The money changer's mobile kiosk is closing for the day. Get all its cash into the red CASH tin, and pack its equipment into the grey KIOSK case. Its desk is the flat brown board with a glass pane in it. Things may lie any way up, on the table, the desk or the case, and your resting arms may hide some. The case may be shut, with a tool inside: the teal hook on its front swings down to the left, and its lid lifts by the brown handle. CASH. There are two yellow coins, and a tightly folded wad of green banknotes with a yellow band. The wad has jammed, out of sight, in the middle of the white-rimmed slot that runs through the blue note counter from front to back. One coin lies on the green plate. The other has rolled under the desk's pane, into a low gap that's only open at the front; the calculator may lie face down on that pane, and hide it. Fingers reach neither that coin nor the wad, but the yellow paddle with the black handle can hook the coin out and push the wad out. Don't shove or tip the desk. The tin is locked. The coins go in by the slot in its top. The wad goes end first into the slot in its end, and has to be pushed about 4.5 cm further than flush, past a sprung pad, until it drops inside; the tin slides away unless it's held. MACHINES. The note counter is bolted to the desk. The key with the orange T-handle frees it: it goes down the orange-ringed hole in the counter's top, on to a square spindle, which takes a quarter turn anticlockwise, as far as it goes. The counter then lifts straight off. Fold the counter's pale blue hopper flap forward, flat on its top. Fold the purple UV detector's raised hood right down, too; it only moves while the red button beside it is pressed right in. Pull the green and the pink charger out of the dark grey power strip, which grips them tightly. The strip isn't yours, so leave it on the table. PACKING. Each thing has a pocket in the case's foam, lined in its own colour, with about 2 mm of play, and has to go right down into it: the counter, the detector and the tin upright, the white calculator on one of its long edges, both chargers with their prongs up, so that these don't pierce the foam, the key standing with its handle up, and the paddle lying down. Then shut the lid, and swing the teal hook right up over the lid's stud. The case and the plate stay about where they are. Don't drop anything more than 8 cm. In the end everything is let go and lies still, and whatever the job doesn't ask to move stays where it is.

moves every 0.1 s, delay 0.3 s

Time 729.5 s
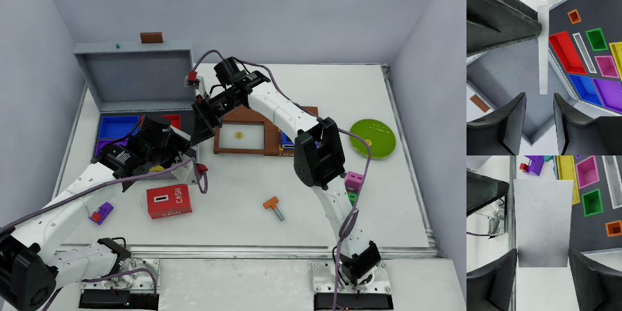C561 R471701376414542471505564577059 L458691371528573563450567445031

R500502501 L499503505
R500502501 L500506509
L502509512
L503506512
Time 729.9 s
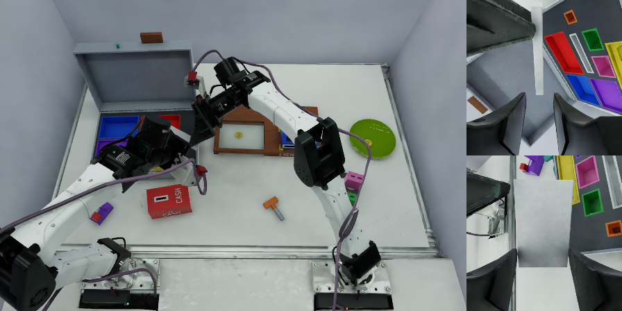C561 R471701376414542471505564577059 L458692371527573562450566444031

L503504513503500499500
L503501513504500498500
L504501513504500498500
L503501512503500499500
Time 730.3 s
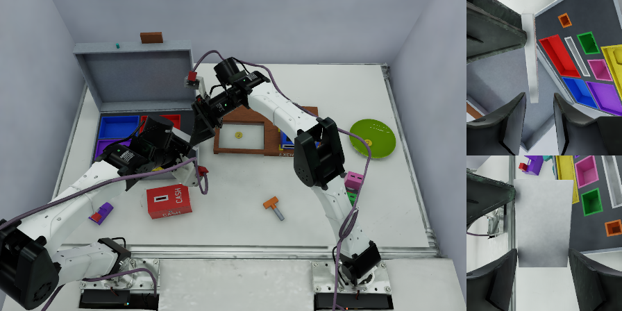C561 R471702377414542471505564577059 L458696372526575561449564443031

L503501512503500499500
L503501512504500499500
L503500512504500498500
L501499510504500498500
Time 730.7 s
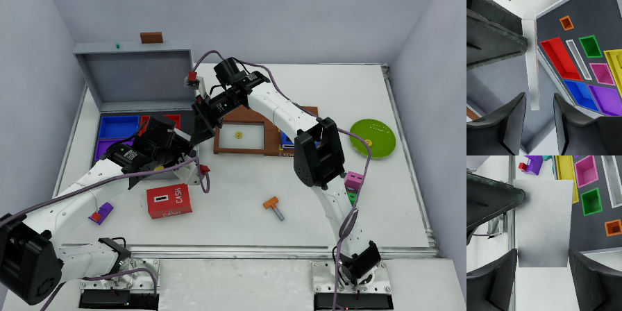C561 R471702377414542471505564577059 L459697374526575561449565443031

L501497509503500499500
L500496507503500499500
L500496506
L500495506503500499469
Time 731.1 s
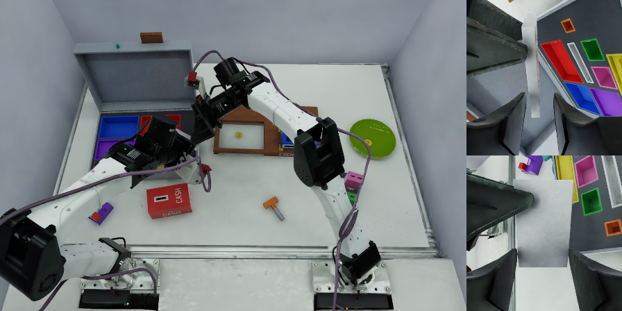C561 R471702377414542471505564577059 L460699375527574562450565444031

L500495506503500499469
L500495506503500499481
L499498503501500500491
L499498503501500500491
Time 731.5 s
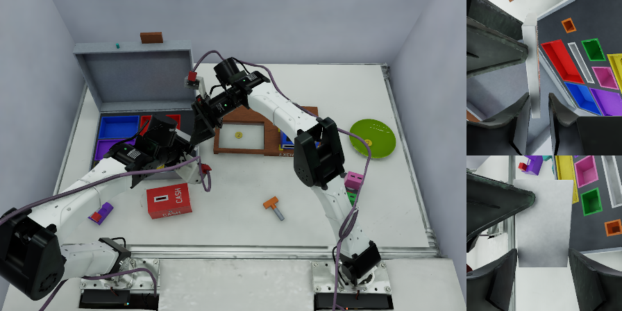C561 R471702376414542471505564577059 L460698376528573562450566445010

L499498503501499500491
L499498503
L498498502
L499498502
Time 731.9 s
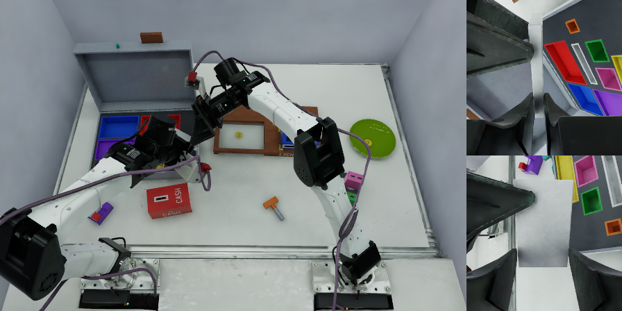C561 R472702377414542471506564576059 L460698376528573562450567445010

L499498501
L499498501
L499498501
L499498501
L499498501
L499498501
L499499501
L499499501
L499498501
L499498501
R500499499500500500521
R500499499500500500521
R500499499500500500518
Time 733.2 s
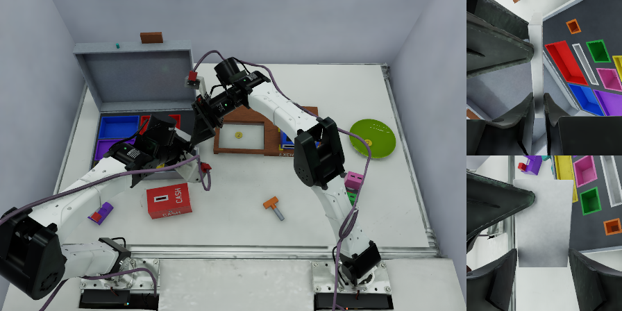C561 R472702377414542471506564576059 L460698376529573562449567445010

L503498499
L505498498
L505499498
L505499498
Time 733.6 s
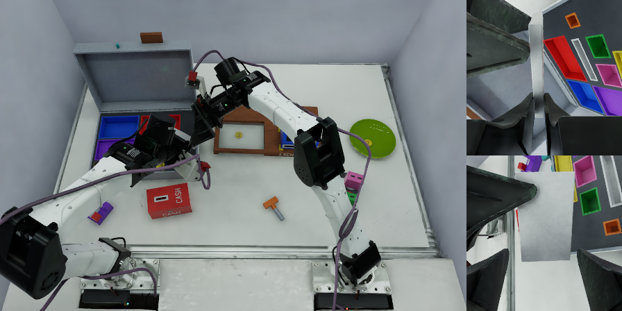C561 R472702377414542471505564577079 L459698377526573564450566444010

R502498500 L504499499
R505497501 L504499499
R511494503 L503499499
R518491505 L502499499
R530486501501503499500 L502500499
R542482500502506498500
R538482497502506498500
R536477494506508499500 L497502501497498499491
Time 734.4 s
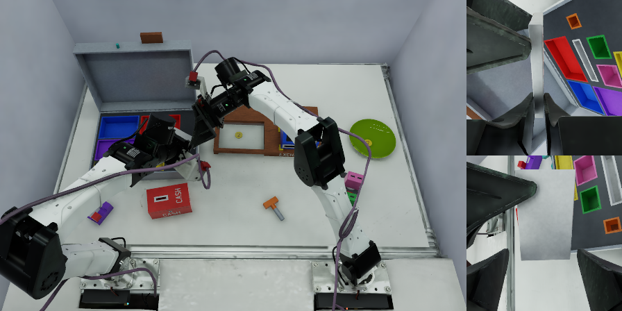C561 R474702377414543471506563577079 L459698377527573563450567445010

R535480491509511498500 L493504504494496498491
R539488486508513495500 L490506505492494498491
R540486489509515495500 L485512506487491498491
R541485495511517495500 L482519504483490499491
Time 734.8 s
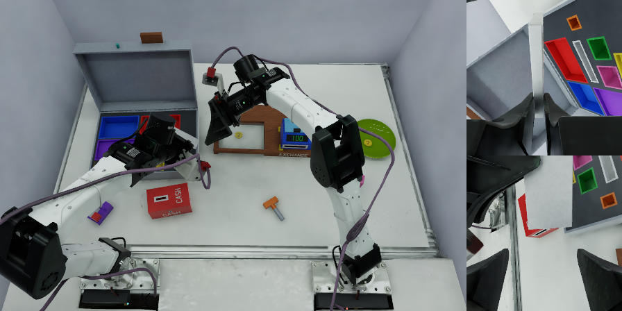C561 R486698374414545477512563577079 L460697377528572563451567444010

R542489495510518495500 L481520503482489498491
R542492493509518494500 L480521501481489498491
R542492493508518494500 L480522499480489498491
R542493493507518493500 L480522499480489498491
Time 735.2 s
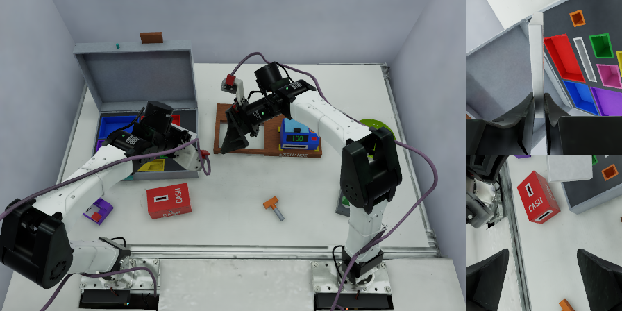C561 R498693366414550491524556579079 L456697382525577559459563434010

R544494492507519493500 L480522499480489498491
R545495491507519493500 L480522497479489497491
R544496490506518493500 L480522496479489497491
R545496490505518493500 L480522496479489497491
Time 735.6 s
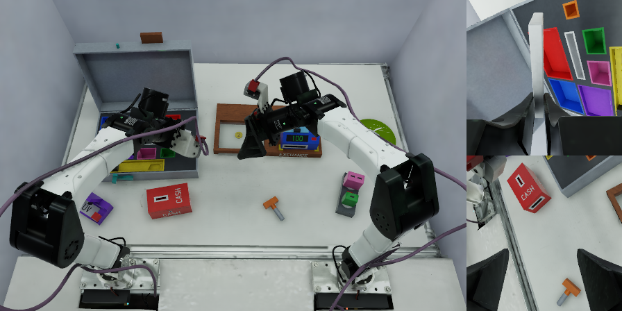C561 R510689361416554507538548579079 L451700385521584550469555422010

R545498489504519492500 L481522495478489497491
R546502486502519492500 L481522494478489497491
R548503484502519492500 L481522493478489497491
R548503483501519492500 L481521491478489497491
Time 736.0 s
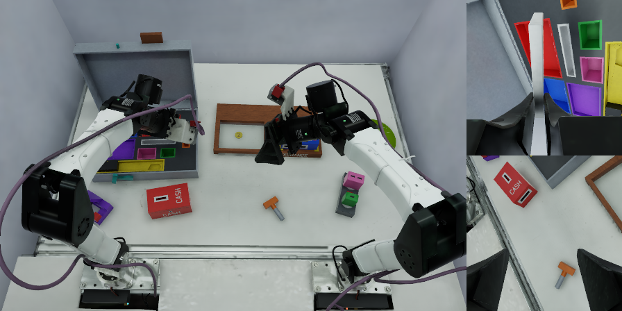C561 R523684357421555525551539577079 L446703389519589540480544413010

R548504483501519492500 L482521490478489496491
R534508488498514493500 L487518487482492497491
R531510489497512493500 L488519486482493497491
R528512491496511493500 L489519485482494498491
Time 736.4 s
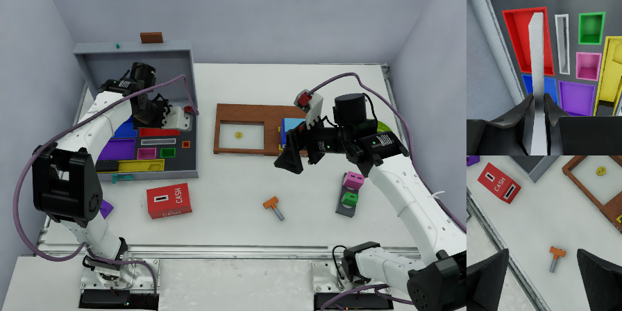C561 R535680351428556542564531570079 L441705392518594530491532406010

R529511491497511493500 L489518489483493497491
R526511491498510494500 L489518488484494498491
R518510494498507495500 L492520485486495498491
R512513497497505496500 L495520484488497499491
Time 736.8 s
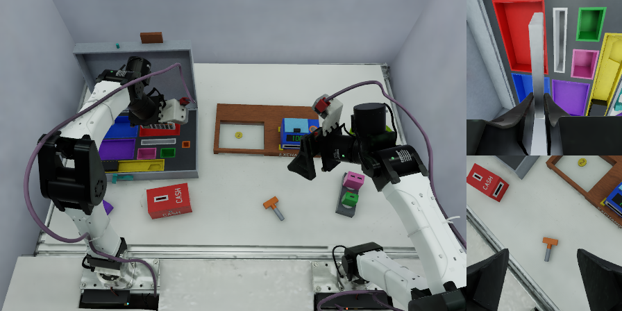C561 R543680348435558549572528564079 L439708394519596523498523403010

R508514500496503496500 L496520484489498499491
R507514501496503497500 L496520485490499499491
R507513502496503497500 L496521485490499499491
R507513502496503497500 L497522485491499499491
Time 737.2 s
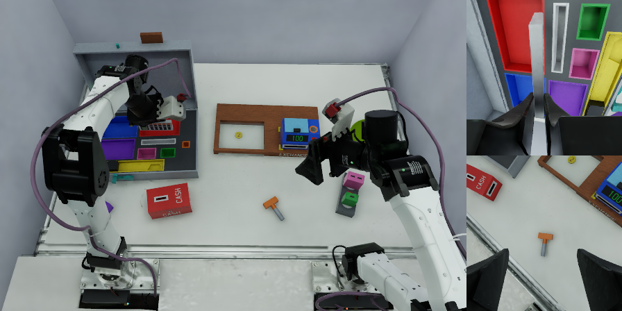C561 R546678346437557553574525562079 L437710394519596519502519402010

R506511502497503497500 L497523485491499499491
R504507501498502498500 L497523485492499499491
R502504501 L497521485492499499491
L497519485492499499491
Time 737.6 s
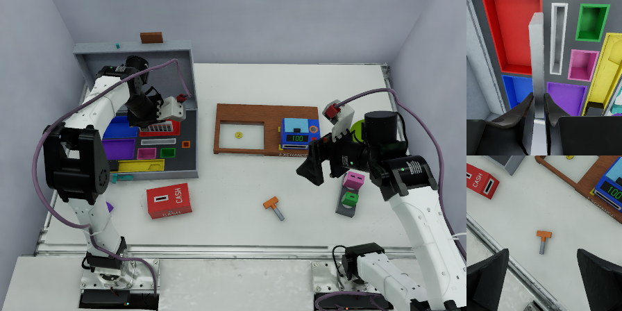C561 R547680346439560552576525560079 L437712394519597517502517402010

L497517486492499499491
L497517486492500500491
L497517486492500500491
L497515486493500500491
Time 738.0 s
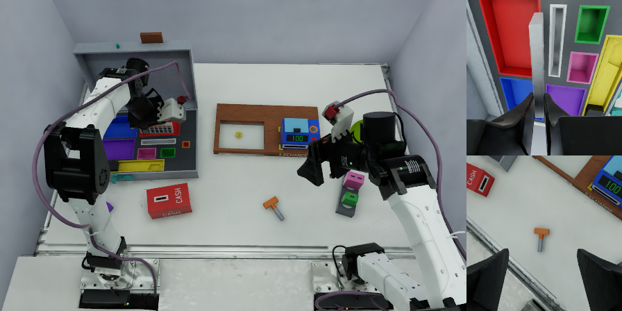C561 R547682346440561552577525559079 L437713394519597517503517402010

L498510489495500500491
L499503493497500500491
L500499497
L500499497
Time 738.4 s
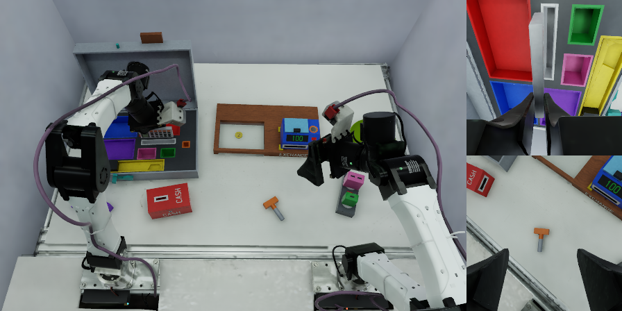C561 R548682346440561552577525559079 L436717391519597512503512401010

L500499499
hold
hold
hold
L500498501
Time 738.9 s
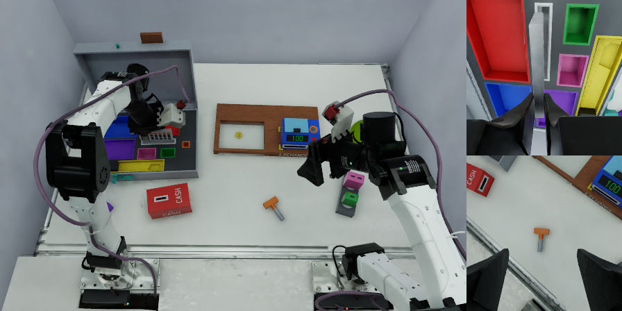C561 R548682346440561552577525559079 L436718390519597511503511401010

L500498501
L500498501
L500498502
L500498501
L501500502500501500491
L503502502499501501491
L503504503
L502506502
L501507501
L501506501
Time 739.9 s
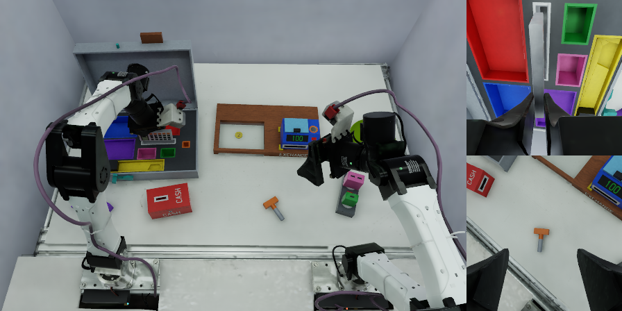C561 R547682346440561552577525559079 L436718390519598510503510401010

L501506500
L500507500
L501507500
L502507499
L504506499
L505506499
L506506498
L507506498
L506507498
L505508498
L502509499499500500491
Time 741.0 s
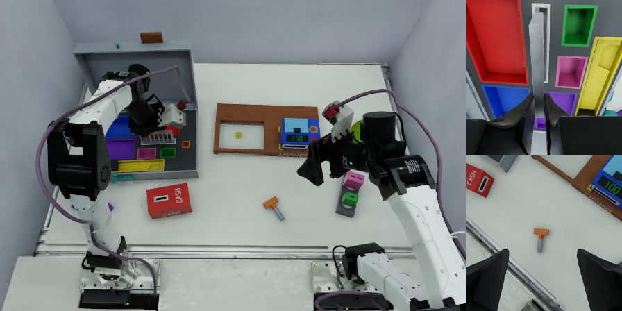C561 R547681346440561553577525559079 L437719390519598509503509400010

L500510501498500499491
L499512501496500497491
L498513501495500496491
L499511501495501495491
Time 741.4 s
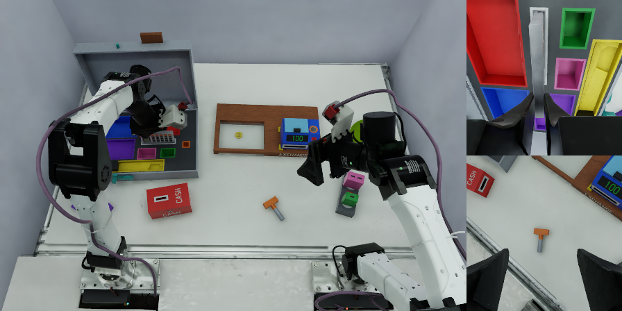C561 R547681346440561553577525559079 L437719390519598509503508400010

L499508502496501495491
L499505502496501496491
L500503501497501497491
L500502501
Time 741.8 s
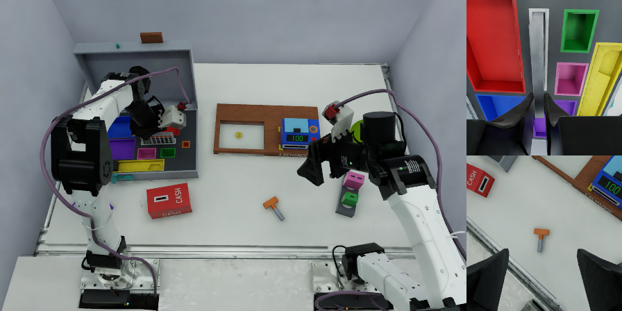C561 R547681346440561553577525559079 L436723391522597505504504400010

hold
hold
hold
hold
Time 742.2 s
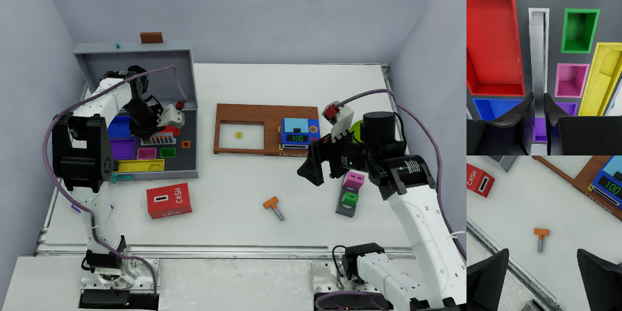C561 R547681346440561553577525559079 L436724391524597503504502400010

R508498498499505499500 L500505500
R516496495499510498500 L499510500
R528494492498516496500 L499514500498501499491
R536493488497522494500 L499517500
R541490486496525493500 L499515499
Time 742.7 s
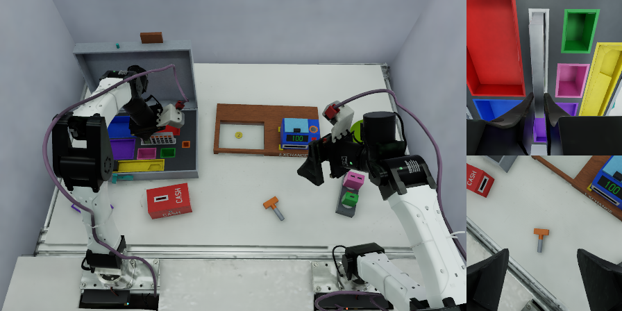C561 R548682346441561553578525558079 L436724391525597502503501400010

R542488485496527492500 L500510500
R544488485496527492500 L500506499
R544491485495528492500 L500505499
R545495483495528492500 L500505499500500500527
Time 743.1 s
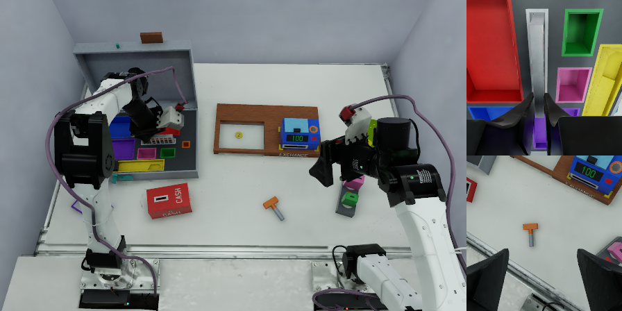C561 R559679344456563564589521541079 L436727391525597500502499400010

R544496483495528492500 L500505498500500500527
R545500482496528492500 L500502498500500500525
R545503482496528492500 L499499498
R545505482497528492500 L498488500
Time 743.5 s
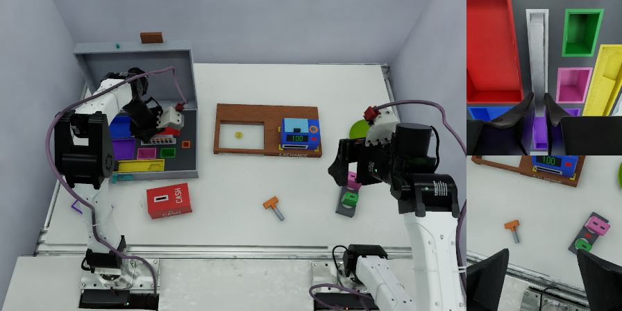C561 R571678340477568570597516517079 L436727391525597500502499400034

R544508482497528492500 L497479500
R543512482496527493500 L504466497501502500500
R542513481495527493500 L511455494501504501500
R531509485496520495500 L512459492501505501500
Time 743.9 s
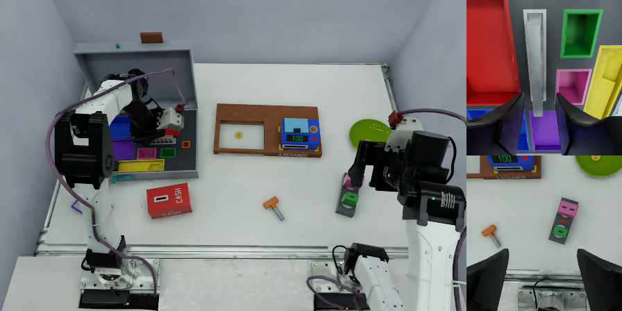C561 R583678337500569572599510491079 L436728391525597499502499400036

R524506487497516495500 L521459486502507502536
R520504489498514496500 L530460481502510502536
R520504489498514496500 L536461478502512503526
R516502491499511496500 L539467476503513504500
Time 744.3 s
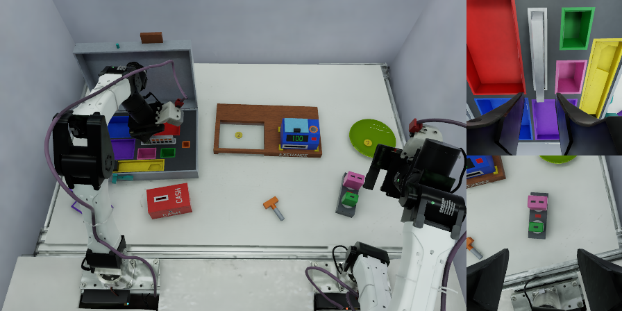C561 R593682333517571568596505471079 L437720390525597499500499400046

R511500494500508497500 L539474476503513505500
R507499496500505497500 L535481477504512506500
R506498497501505498500 L533492475503511506500
R506498497501505498500 L532500474502510507500
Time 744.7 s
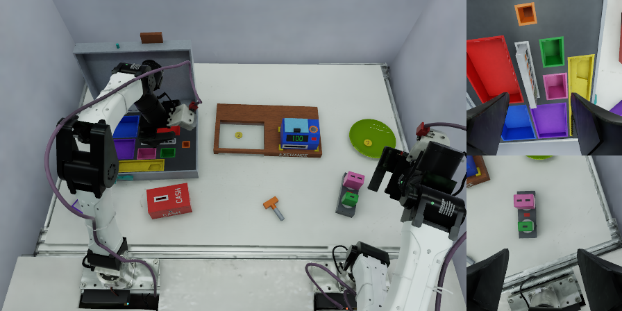C561 R596683331524572565593502463079 L450713385525597497486501401072

R505498497501504498500 L533502478503510506500
R504498498501504498500 L523498487505507505500
R503498499 L524498489506507504500
R502499500 L526499489507507504500
